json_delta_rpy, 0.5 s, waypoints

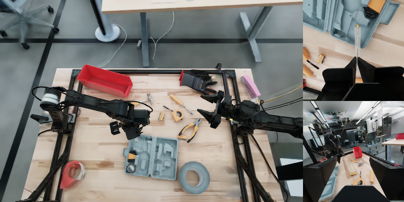R 65 -228 209, 32 95 5, 92 -30 -25, 80. L -4 95 69, 4 -11 -99, -29 95 -11, 5. Camera -309 -19 1014, 43 2 -90, 1 -100 -2

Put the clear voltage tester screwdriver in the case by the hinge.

{"right": {"position": {"x": 0.0, "y": -0.1, "z": 0.3}, "rotation": {"roll": 0.1, "pitch": 0.0, "yaw": 0.0}}, "left": {"position": {"x": -102.6, "y": -103.1, "z": -3.6}, "rotation": {"roll": 0.1, "pitch": 0.1, "yaw": -17.4}, "grip": 0.00}}
